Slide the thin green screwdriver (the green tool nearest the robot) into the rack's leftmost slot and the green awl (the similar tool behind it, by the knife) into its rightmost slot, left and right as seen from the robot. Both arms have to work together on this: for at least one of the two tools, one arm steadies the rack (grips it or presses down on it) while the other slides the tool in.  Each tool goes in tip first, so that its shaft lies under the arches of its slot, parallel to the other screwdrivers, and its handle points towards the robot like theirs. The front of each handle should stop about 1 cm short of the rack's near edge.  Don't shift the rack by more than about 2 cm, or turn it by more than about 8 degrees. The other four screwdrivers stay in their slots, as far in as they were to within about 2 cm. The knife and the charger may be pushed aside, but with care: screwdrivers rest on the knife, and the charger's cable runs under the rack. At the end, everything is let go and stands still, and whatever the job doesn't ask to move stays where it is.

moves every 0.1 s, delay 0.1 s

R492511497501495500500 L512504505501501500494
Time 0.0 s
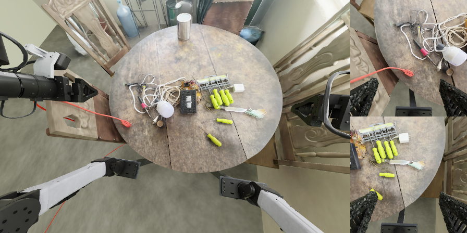C570 R589568277506587548599500488094 L415571302507588546599499487094

R484522495503491501500 L525508511502502499494
R477530492505486501489 L536512516503503499488
R471526495509483502489 L538512520505502498491
R469522499511481502494 L536510523507500498495
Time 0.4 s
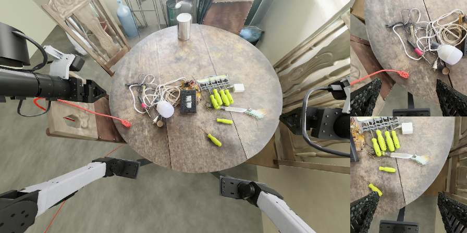C570 R585579273502589546600501493087 L424575303511589545598498480082

R476513504511484501500 L524506521506497498500
R475515504510484501493 L525506522506497498491
R474518503511483502493 L528508524506497498491
R469525499510481503500 L536512524506500498495
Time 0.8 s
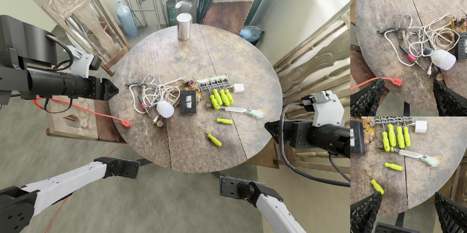C570 R578587272495587550600502507079 L434578308513587548597498477074

R475515501509485502500 L527508520505499499500
R475514503510484502492 L527507522506498498490
R473517503511483502492 L530506523507498498490
R469525498510481503500 L537510524507500498495
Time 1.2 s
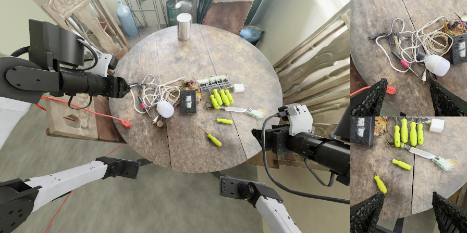C570 R572596270487584552598503520072 L444581312516585550596498474064

R475516500509484503500 L529509520505499498500
R475514502510484503493 L528508521506498498491
R473517502511483503493 L530507523507498498491
R467525497510481503500 L538510524507500498495
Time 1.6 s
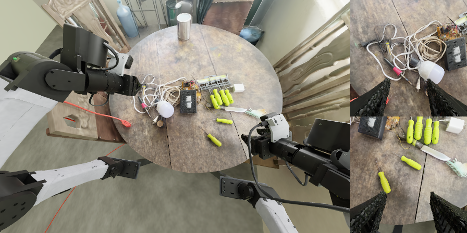C570 R565605268478582553594503534066 L454585317518584552596498471055

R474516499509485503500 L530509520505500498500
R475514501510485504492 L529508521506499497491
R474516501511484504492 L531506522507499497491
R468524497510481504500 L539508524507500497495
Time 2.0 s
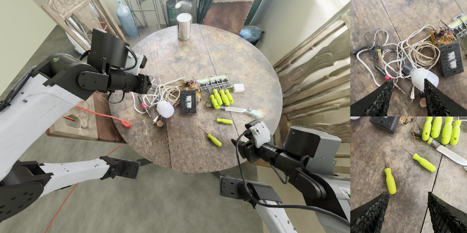C570 R559615265470580552589503546059 L464589321520582554595499467047

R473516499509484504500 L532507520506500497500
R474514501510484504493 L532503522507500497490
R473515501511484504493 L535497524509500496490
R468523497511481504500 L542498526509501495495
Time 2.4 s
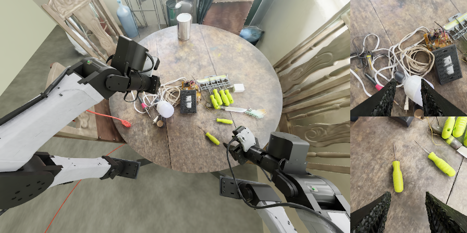C570 R552624263461577550581503558052 L473595325521581554593499464037

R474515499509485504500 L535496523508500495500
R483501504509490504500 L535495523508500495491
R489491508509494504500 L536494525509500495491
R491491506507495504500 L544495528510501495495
